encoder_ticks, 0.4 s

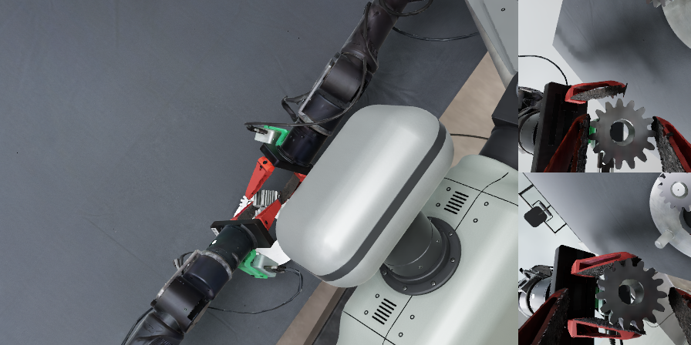R joints 5 135 -41 -47 -31 137, 242 2 139, 1 89 -46, -60 -36 -71, 68. L joints -5 132 -41 38 30 126, 241 16 128, -2 -88 -48, 60 38 -71, 42. Camera 166 137 1205, 10 -14 -98, -81 -59 0
2103,3584,1587,1515,1699,3601,68,1994,3553,1577,2479,2387,3484,42

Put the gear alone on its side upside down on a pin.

2106,3579,1592,1511,1687,3610,68,1990,3543,1582,2461,2373,3505,0
